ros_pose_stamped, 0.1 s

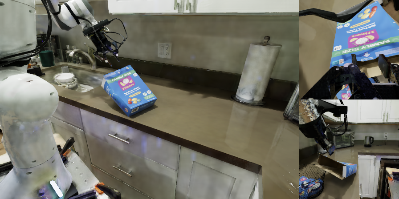R 460 258 212, 14 -66 -74, -87 27 -41, 41. Camera -25 -490 427, 63 63 -45, 71 -70 1
pose: {position: {x: 0.4597, y: 0.2585, z: 0.2123}, orientation: {x: 0.500, y: -0.787, z: 0.339, w: 0.126}}
gripper: {position: 0.0413}

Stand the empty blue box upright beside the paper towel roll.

pose: {position: {x: 0.4898, y: 0.2788, z: 0.2044}, orientation: {x: 0.572, y: -0.716, z: 0.353, w: 0.188}}
gripper: {position: 0.0418}
